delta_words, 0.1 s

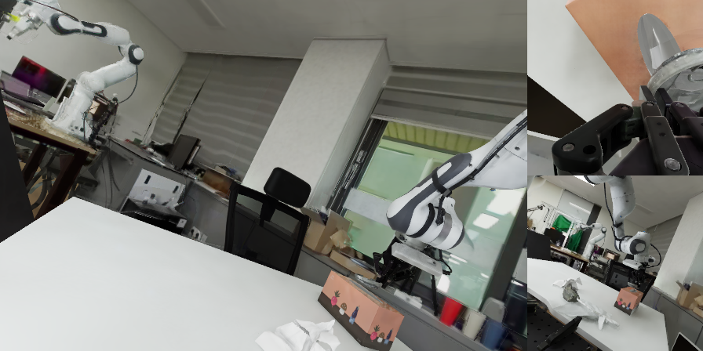R 473 86 886, 6 91 40, -99 1 13, 10. Camera 261, -3 -7 100, 90 -44 0

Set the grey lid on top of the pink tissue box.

R right 10 up 3 away 12 ccw 1 tipleft 1 close 10
